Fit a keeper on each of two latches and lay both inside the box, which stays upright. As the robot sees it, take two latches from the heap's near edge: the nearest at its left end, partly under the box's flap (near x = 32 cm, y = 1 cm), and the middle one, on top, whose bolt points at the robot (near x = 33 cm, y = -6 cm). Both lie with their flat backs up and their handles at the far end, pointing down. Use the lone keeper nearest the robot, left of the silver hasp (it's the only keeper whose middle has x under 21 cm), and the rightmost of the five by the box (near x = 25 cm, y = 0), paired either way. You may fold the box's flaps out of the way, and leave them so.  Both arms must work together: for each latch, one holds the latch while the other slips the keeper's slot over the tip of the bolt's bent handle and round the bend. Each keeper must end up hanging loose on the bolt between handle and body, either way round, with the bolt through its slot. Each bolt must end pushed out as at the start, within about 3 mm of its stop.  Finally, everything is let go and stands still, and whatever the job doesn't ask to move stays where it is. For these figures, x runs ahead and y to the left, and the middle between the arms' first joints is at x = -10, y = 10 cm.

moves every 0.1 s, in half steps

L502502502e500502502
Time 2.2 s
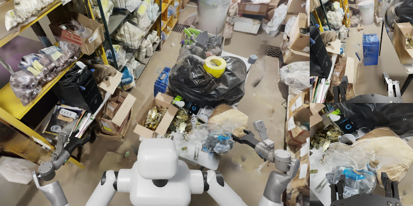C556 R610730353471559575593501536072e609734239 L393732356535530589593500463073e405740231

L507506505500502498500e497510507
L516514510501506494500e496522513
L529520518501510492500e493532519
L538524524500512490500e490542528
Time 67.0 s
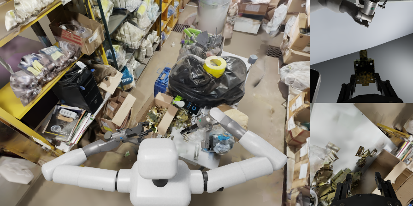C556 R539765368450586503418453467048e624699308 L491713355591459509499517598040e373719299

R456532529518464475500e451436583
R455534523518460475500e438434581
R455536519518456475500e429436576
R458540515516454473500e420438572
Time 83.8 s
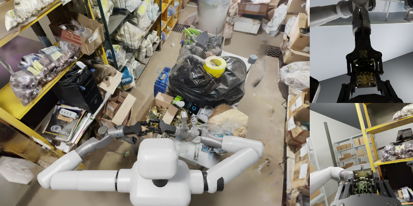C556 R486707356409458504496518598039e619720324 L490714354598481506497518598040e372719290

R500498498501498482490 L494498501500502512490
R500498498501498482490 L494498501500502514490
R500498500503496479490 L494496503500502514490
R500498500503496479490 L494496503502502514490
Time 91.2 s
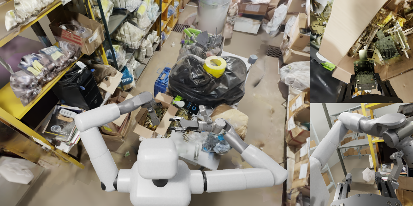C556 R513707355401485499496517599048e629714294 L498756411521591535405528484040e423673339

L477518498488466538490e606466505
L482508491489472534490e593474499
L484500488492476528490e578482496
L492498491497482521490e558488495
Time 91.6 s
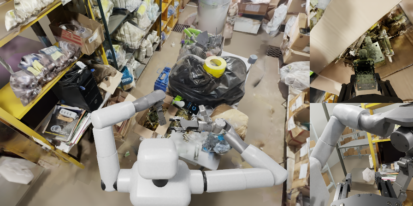C556 R513707355401485499496517599048e629714294 L495758408494596529407505464040e440668340

L493496495500490512490e534494495
Le514498498
L496498503
hold
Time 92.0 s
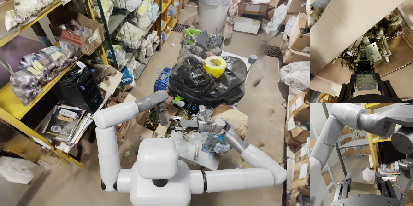C556 R513707355401485499496517599048e629714294 L495758407490595528408502462040e443667339

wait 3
L502510500
L506522497502500500490
L507526495
L507530491e487524522
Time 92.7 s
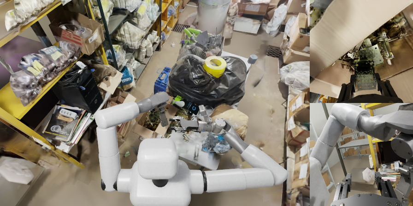C556 R513707355401485499496517599048e629714294 L495761408490595530408502461040e444668340

L509532492e484528525
L512532488
L507528493
L503530495
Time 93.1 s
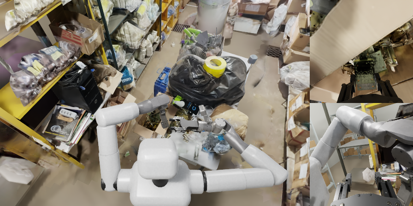C556 R513707355401485499496517599048e629714294 L497766407490595530408503461040e442672343

L501530496
L499526496e488522516
L499518496e486520514
L503516491
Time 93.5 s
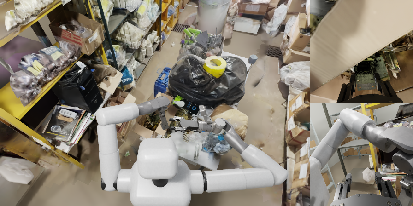C556 R513707355401485499496517599048e629714294 L496770407490595530408502461040e442675346

L503510495500502500514
L501508496500502500509
L501508494498502500508
L499506496
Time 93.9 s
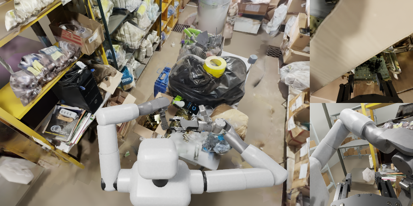C556 R513707355401485499496517599048e629714294 L497771407490595530408502462048e442675346

L499504496
L500504498
L501492496
L503480493
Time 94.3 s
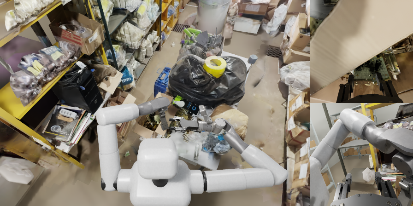C556 R513707355401485499496517599048e629714294 L496770406490595529407501462048e442675346

L503468495
L504466497
L502472500
L502470502
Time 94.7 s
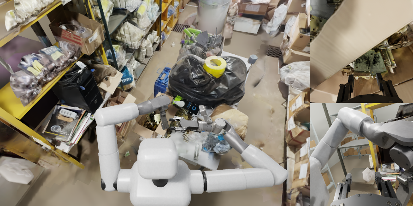C556 R513707355401485499496517599048e629714294 L497766405489595529407501462048e441673344

L502468502
L503468504
L502468502
L500466502
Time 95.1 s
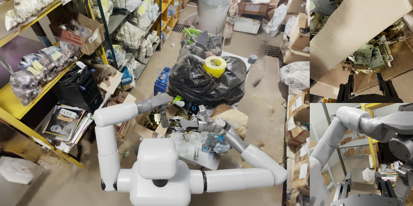C556 R513707355401485499496517599048e629714294 L497760405489595529407501462048e441671342

L502468502
L502470502e505480483
L502468502e507478481
L499468504
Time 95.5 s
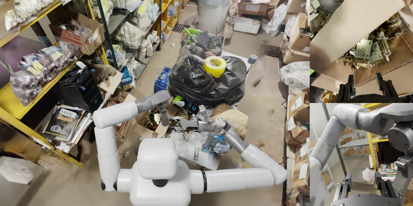C556 R513707355401485499496517599048e629714294 L497755405490595529407502462048e441668340

L500482502
L500492502
L502496500
hold
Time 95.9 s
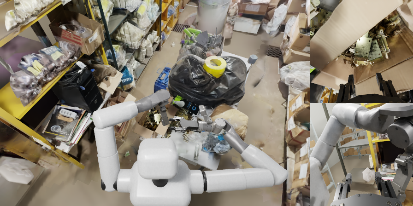C556 R513707355401485499496517599048e629714294 L497753405490595529407502462048e441667339

hold
hold
hold
hold
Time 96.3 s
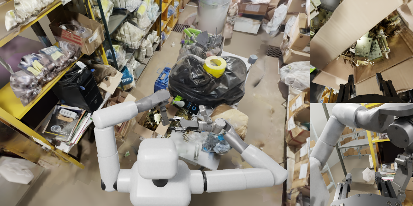C556 R513707355401485499496517599048e629714294 L497753405490595529407502462048e441667339

hold
hold
hold
hold
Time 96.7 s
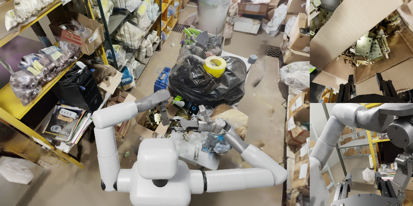C556 R513707355401485499496517599048e629714294 L497753405490595530407502462048e441667339

hold
hold
hold
hold
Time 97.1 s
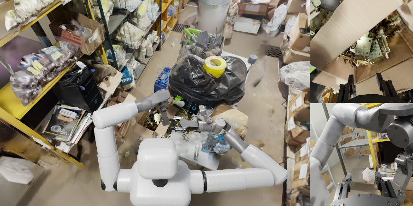C556 R513707355401485499496517599048e629714294 L497753405490595530407502462048e441667339

done
